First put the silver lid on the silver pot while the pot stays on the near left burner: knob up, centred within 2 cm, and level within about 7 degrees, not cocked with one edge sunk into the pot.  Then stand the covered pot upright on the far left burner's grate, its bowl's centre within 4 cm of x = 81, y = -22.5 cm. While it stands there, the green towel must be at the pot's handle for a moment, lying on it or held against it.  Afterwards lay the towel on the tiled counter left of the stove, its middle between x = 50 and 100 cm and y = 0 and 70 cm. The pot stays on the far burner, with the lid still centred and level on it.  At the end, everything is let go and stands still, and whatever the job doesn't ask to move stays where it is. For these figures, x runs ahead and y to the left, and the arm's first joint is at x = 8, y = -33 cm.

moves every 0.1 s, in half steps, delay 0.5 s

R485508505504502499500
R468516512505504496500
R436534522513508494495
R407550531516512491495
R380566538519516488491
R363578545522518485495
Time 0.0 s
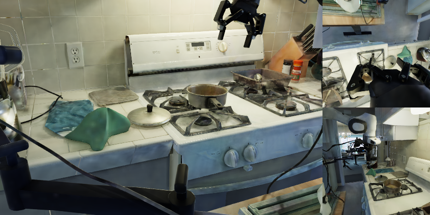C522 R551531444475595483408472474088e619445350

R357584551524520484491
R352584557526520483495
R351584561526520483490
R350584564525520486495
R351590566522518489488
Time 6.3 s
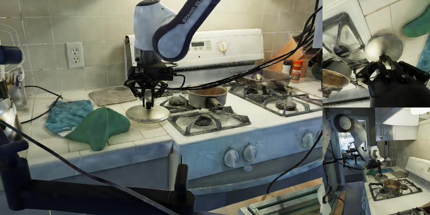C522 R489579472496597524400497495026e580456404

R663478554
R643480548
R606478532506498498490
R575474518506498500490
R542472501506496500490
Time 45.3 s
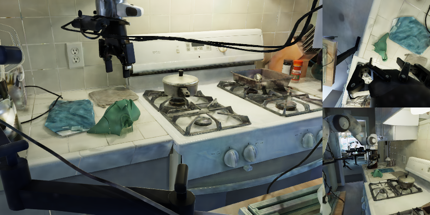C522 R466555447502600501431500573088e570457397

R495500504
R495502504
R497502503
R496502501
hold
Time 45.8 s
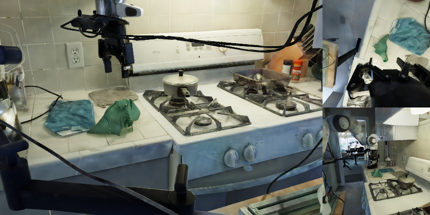C522 R465555447500600500432500573088e570457397

hold
hold
hold
hold
hold
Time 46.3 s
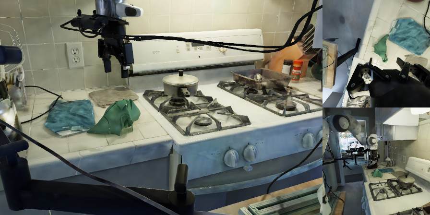C522 R465555447500600501432500573088e569457397

hold
hold
hold
hold
hold
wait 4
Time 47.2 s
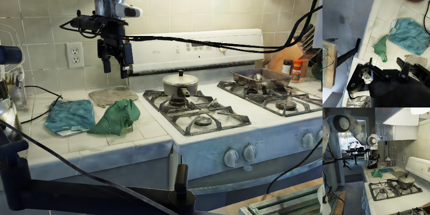C522 R464555447500600500432500573088e569457397

hold
hold
hold
hold
hold
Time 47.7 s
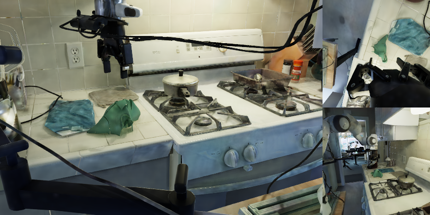C522 R464555447500600500432500573088e569457397

done
